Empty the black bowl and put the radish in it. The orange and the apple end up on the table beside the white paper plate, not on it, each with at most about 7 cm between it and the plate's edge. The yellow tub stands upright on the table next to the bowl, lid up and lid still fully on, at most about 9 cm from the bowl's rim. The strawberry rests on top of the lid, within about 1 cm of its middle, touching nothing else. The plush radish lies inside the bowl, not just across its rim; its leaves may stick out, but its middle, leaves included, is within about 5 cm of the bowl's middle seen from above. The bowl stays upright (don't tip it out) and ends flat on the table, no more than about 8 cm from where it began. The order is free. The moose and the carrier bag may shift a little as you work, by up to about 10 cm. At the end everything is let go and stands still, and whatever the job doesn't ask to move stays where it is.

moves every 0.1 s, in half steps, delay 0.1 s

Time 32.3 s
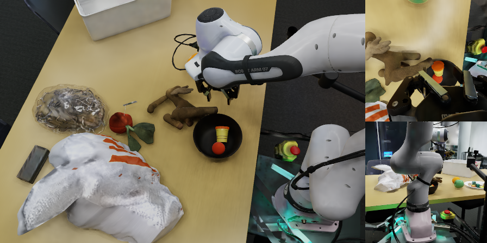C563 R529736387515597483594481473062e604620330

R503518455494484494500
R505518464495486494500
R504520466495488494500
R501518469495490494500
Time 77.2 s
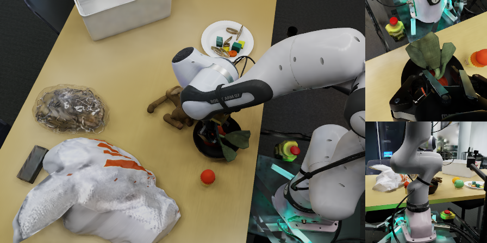C563 R532746361537588470441497419049e591620329

R478432518
R470402524503498505506
R465386525507500511506
R472384517516500522518
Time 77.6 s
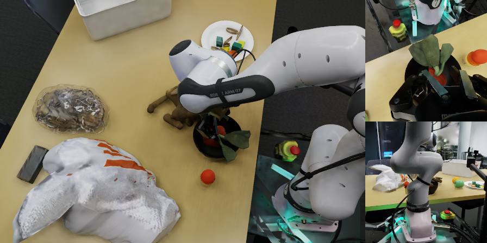C563 R529737364537588471442498419056e595619328

R481388509522500530513
R489392501527498535525
R497394495530500538517
R505428491522500530514
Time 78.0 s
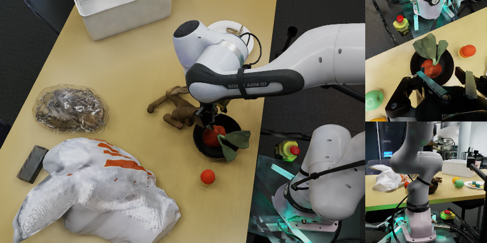C563 R526720366525595482442500418076e609620325

R505460489513500521507
R502490492507500512500
R497508497503500505500
R492512500
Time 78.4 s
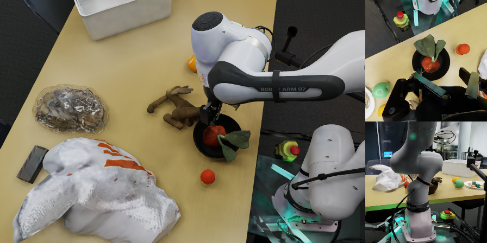C563 R528714365517598487442499419083e621623321

R489512503
R489508503
R491506503
R494502505
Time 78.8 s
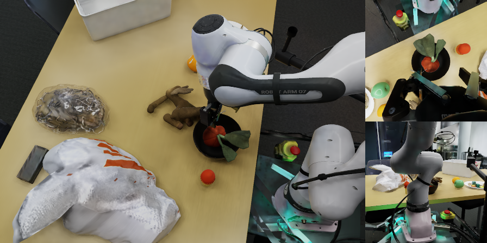C563 R527715365516598488442499419083e621623321

R495502503
hold
hold
hold
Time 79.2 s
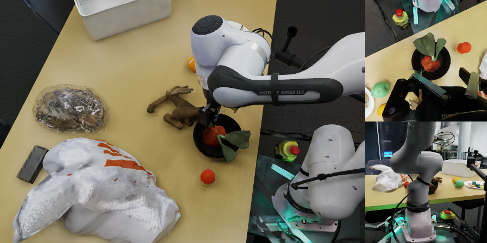C563 R527716365516598488442500419083e620622321

R498496499
R498496499
R498496499
R498496499
R498496499
R500496500
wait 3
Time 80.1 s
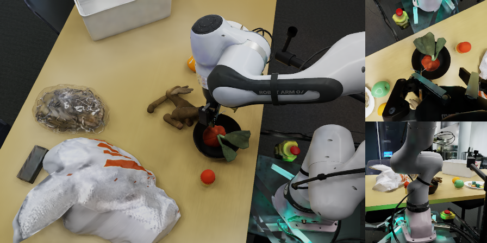C563 R527716365516598488442500419083e620622321

hold
hold
hold
hold
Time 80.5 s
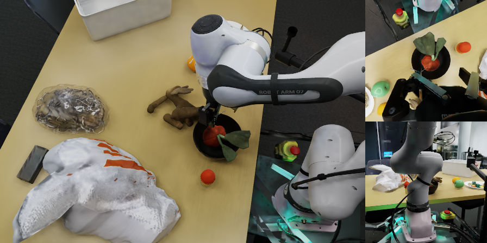C563 R527716365516598488442499419083e620622321

hold
hold
hold
hold
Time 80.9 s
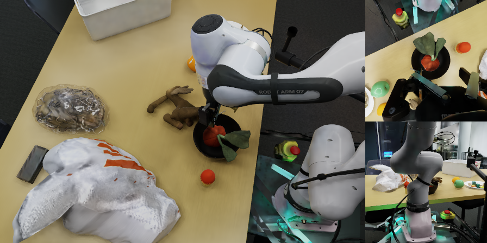C563 R527716365516598488442499419083e620622321

hold
hold
hold
hold
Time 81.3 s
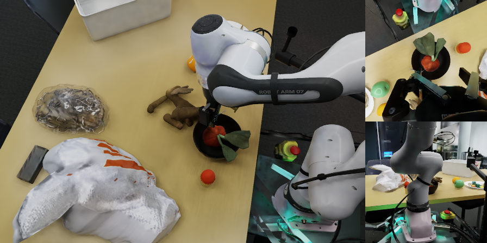C563 R527716365516598488442499419083e620622321

done
